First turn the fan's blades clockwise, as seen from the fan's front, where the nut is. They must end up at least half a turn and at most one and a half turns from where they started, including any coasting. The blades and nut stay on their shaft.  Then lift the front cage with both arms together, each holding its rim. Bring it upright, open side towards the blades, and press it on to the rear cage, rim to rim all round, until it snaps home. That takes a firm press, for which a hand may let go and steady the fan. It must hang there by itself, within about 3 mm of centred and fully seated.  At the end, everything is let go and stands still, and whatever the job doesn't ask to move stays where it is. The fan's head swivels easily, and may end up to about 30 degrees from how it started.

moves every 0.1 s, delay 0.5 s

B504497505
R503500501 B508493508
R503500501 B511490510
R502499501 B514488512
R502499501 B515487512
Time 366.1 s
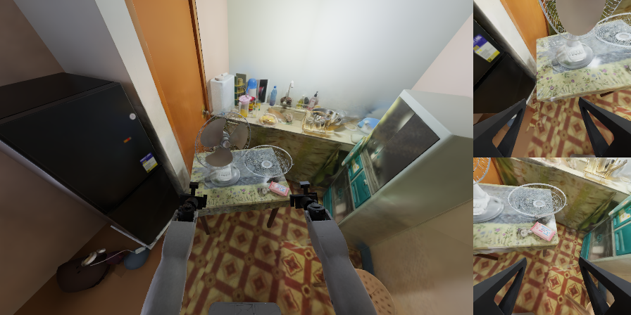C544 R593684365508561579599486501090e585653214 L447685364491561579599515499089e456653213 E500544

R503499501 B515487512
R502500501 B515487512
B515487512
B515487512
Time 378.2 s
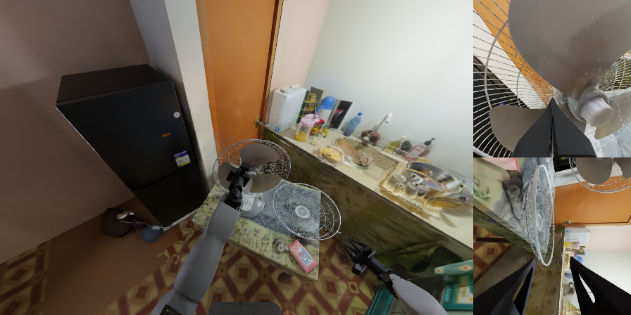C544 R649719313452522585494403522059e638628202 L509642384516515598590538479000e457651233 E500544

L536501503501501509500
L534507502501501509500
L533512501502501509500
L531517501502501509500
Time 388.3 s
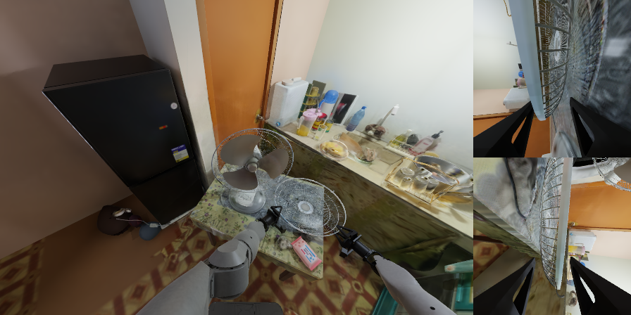C544 R639721336453523585491403522059e630635218 L569726366577518561491598482059e492635270 E500544

R500500501500500500460 L500500500500500500460e490503502
R500500500500500500467 L500500500500500500463e491503501
R500501500500500500467 L501500501500500500463e494502501
R499501500500500500467 L501499501500500500463
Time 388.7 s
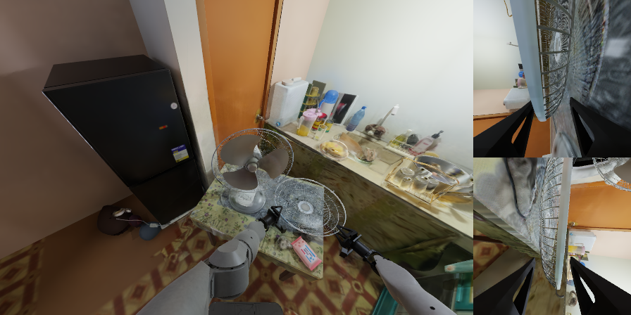C544 R639721337453523585491403522040e630635218 L569726366577518561491598482041e492635270 E500544

hold
hold
hold
hold
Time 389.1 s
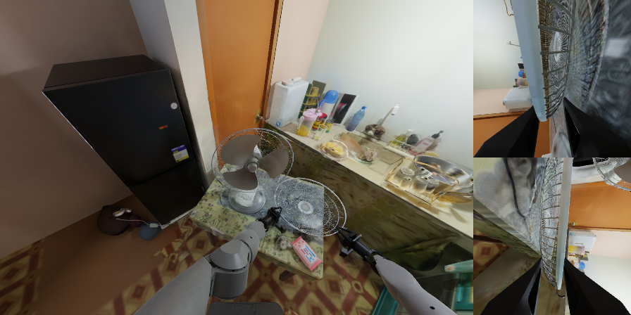C544 R639721337453523585490403522035e630635218 L569726366577518561491598482037e491635270 E500544

Le502501498
Le503501497
hold
hold
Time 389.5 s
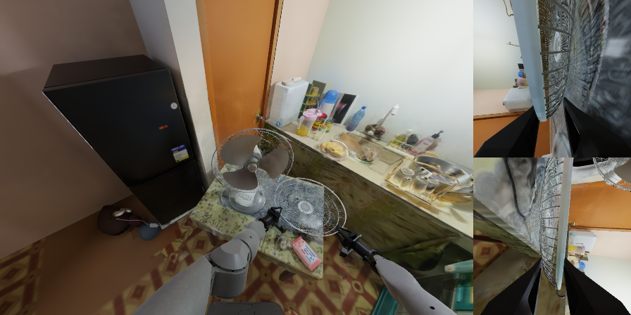C544 R639721337453524585490403522035e630635218 L569726366577518561491598482037e491635270 E500544

R500495496 L499496496
R501490492 L500490493
R499483486 L499481487e429513505
R499477484 L497473485e431511502
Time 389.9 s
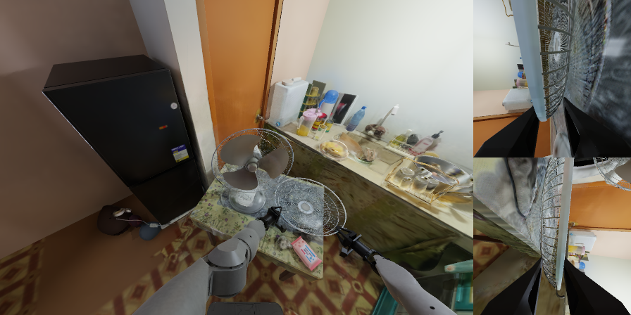C544 R640721337453524585490403522034e631634217 L570726367577519561490598482037e488636271 E500544

R496468480499499502490 L493467485500499500490e431507500
R497475487 L493469490499499500490e445504499
R493470486498500503490e520477471 L489464489498500500490e445501498
R494477493 L491471498
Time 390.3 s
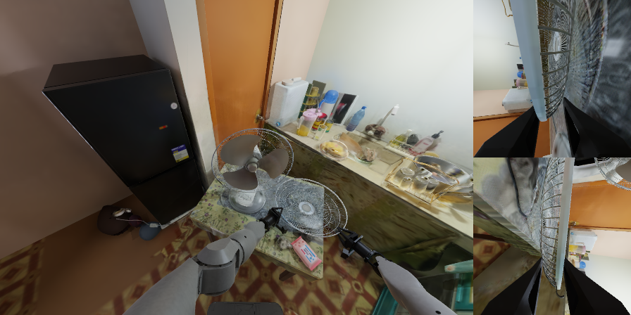C544 R640719333454526585489403524034e633632213 L570725364577520561490598480037e477637272 E500544

R492469489498500502490e518476475 L489467496499500499490
R491462486495501503490 L488459492496499500490
R487456484494500503490e525463469 L485451489494500500490
R488466488496500502490e519471478 L490464499497501498490
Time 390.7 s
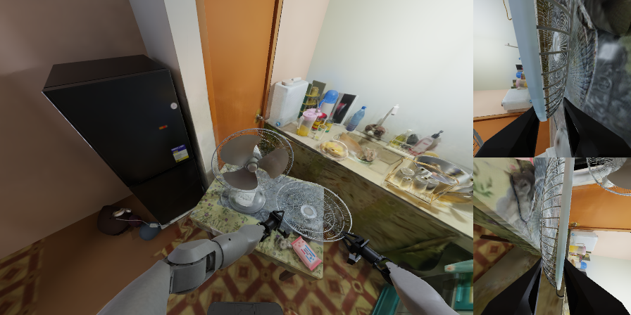C544 R638712326453530583491405529034e639626202 L568718355576525560488596475037e457639272 E500544

R490466490496502502490e518470481 L489464501497500499490
R495471496498502503490 L495468507
R488465495497501504490 L490460505499500499490
R483459494494501504490 L483457503495499499490
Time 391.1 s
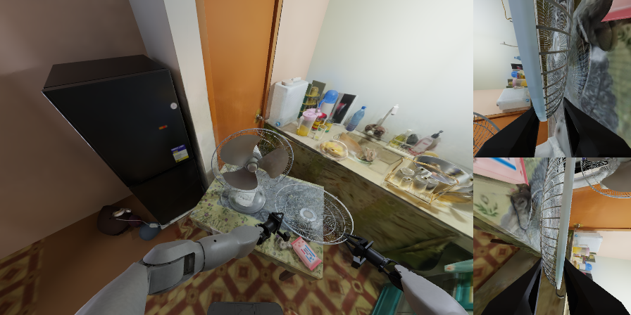C544 R633703319451537579492408539034e646616192 L562709346575534557485592465037e439638271 E500544

R476452492492501505490 L479451503493500499490
R474450494491502504490e516463486 L477452505493500498490
R474448498491503502490e510472485 L475453511493499498490
R473447501490503502490e503482484 L474453513493499498490
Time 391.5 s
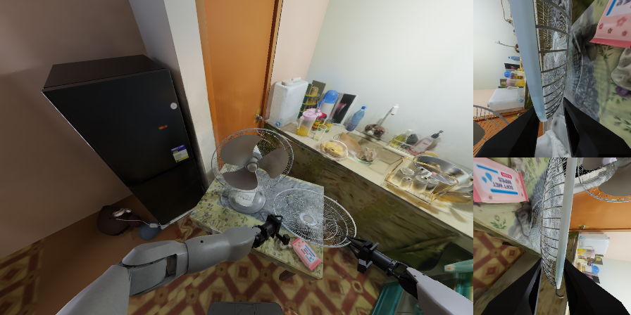C544 R631696315452544576493412547034e651606186 L560704341574540554484589457036e429635271 E500544

R472450503491503502490 L473456515494499498490
R471454506493503502490 L472458517495499499490e474488494
R472461508493503503490e494508495 L472462519496498499490e477489493
R474461511494502502490e490518498 L473463522497497498490
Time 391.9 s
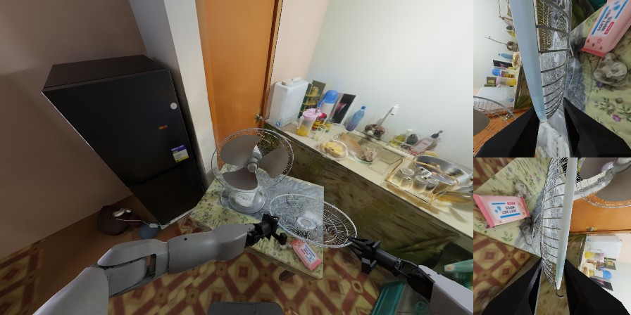C544 R622682310450555567495421561034e656596181 L551693335574550545481579442036e416630270 E500544

R480469511498502502490 L479469523500498498490
R479470512498502502490 L478469525500498499490
R478465514496502502490e495517511 L476467524498498498490
R480466517498501502490e491524509 L480467526500497498490
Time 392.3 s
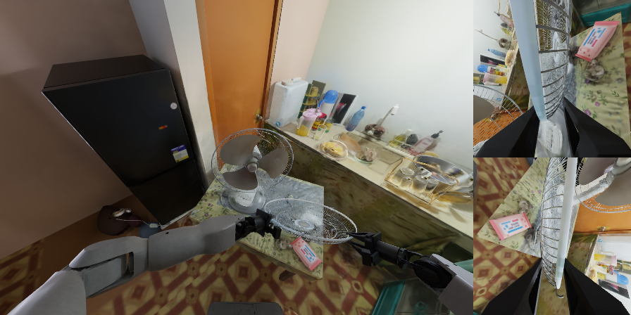C544 R611665310453568556495435575034e657592179 L541682333575557534482567428036e406624269 E500544

R478464520499502501490e494521516 L480465529501497498490
R477466518496503501490 L476467527499498498490
R480469516498502502490 L479470526500497498490
R479467520499501501490 L479468528501497497490
